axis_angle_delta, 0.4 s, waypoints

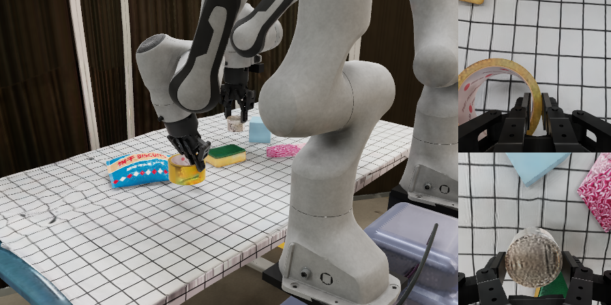R 566 -130 110, 0 0 -100, -100 -4 0, 53. L 400 184 92, 1 -38 -93, -100 -4 1, 12. Camera -432 933 549, 65 -67 -36, -72 -70 0

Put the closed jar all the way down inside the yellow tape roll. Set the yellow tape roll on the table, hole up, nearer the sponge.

right position: 0.0 0.0 0.0; gripper: 1.4
left position: -2.7 -8.2 -0.4; rotation: 0.14 -0.74 0.66 0.4; gripper: 0.0
